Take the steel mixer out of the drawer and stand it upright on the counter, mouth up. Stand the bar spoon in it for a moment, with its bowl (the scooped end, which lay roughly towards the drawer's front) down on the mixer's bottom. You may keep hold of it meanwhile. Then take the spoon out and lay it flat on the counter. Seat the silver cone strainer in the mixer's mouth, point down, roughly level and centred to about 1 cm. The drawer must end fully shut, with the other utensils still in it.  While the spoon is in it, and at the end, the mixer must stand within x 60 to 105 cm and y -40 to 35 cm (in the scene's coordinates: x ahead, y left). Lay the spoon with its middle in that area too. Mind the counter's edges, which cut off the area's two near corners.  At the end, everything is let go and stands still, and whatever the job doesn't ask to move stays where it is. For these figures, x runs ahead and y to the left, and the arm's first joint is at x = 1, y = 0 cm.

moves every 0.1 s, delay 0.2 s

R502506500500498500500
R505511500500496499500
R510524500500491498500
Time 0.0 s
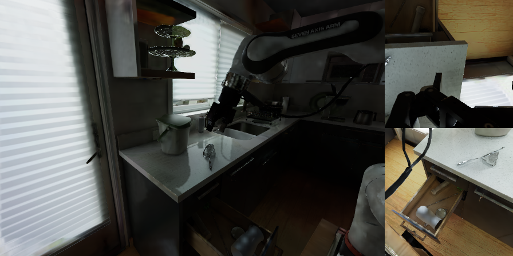C516 R522549392467594496436474428089e639486320

R515535501500487498500
R514533502501488498500
R514536503501487498500
R514538503501486499500
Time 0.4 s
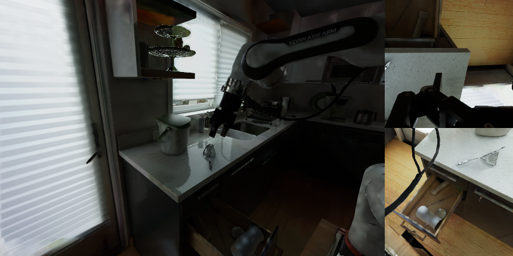C516 R526557392470595492442476422089e639486320

R516542503501484498500
R512534503502487499500
R512535503502487499500
R513536503502486499500
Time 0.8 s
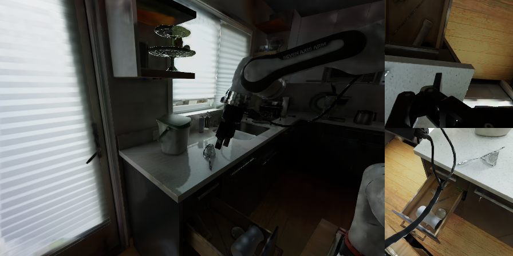C516 R531568392475596488452477415089e638485322

R516541503502484498500
R513533505502487499500
R514535505502486498500
R515537506503485498500
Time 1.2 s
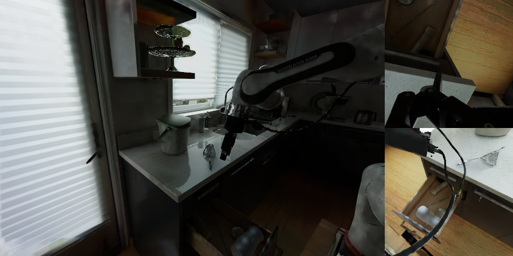C516 R535579391478596485463477410089e637485324

R517542505503484497500
R514535505503487498500
R514536505502486498500
R515537506503485498500
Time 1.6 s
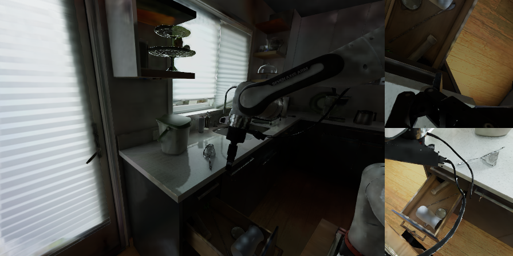C516 R540590391483597482475479406089e635485327

R517542506503484498500
R513535506503487498500
R514536506502486498500
R515538506502485498500
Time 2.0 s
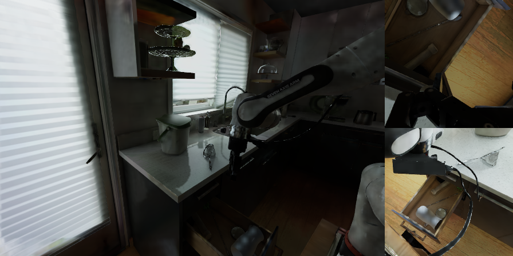C516 R545601391488597481487479403089e631485330

R517542506502483497500
R514535506502487498500
R514537506502486498500
R514538507503485498500
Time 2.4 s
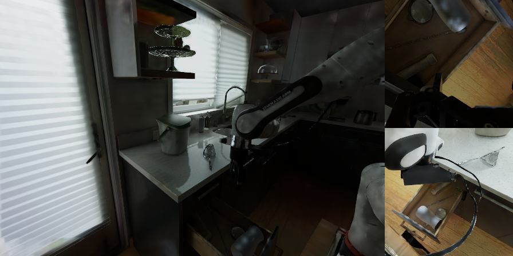C516 R550612391494598479500479402089e627485334

R517543507503483497500
R514535506503487498500
R514537506502486498500
R515539506502485498500
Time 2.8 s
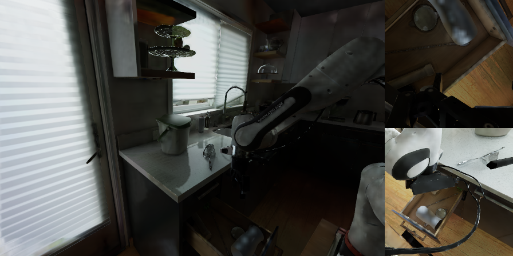C516 R554623392499598480513480403089e622486338

R517543507502483497500
R514535507502486498500
R514537507502486497500
R515539507502485497500
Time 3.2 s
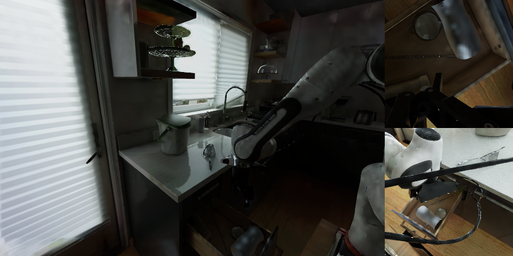C516 R559634392505598480525479405089e615487343

R517543507502483497500
R514536506502487498500
R515538507502486498500
R516540507502485498500
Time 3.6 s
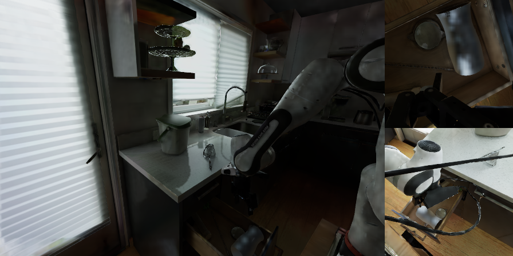C516 R563645392511598481537479410089e608490349

R517542508502484498500
R515536507502486498500
R514533507502488498500
R512528508502489499500
